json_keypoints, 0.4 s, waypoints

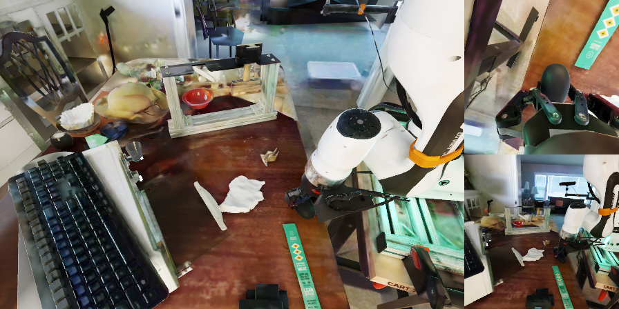R 251 128 33, 9 -15 -98, 82 57 -1, 60. Camera 335 553 610, 21 -68 -70, -95 -30 0
{"arm": {"points": [240.5, 146.2, 151.0, 218.5, 105.4, 33.3, 284.1, 151.2, 32.4]}}

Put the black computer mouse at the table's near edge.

{"arm": {"points": [250.1, 149.5, 135.4, 244.9, 121.0, 17.2, 278.3, 143.4, 17.2]}}
